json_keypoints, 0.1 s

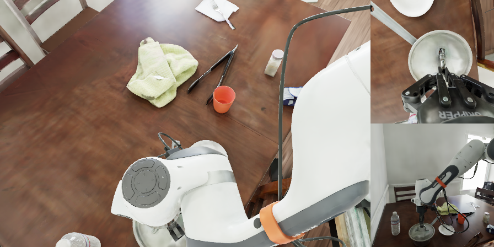R 593 151 136, -2 0 -100, -65 76 1, 12. Camera 539 233 825, 4 -46 -89, -100 -8 0
{"arm": {"points": [596.3, 151.1, 256.3, 603.8, 138.6, 136.1, 582.8, 163.1, 136.6]}}

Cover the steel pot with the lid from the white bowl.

{"arm": {"points": [593.9, 149.1, 251.2, 613.1, 126.0, 131.2, 574.0, 171.6, 131.2]}}
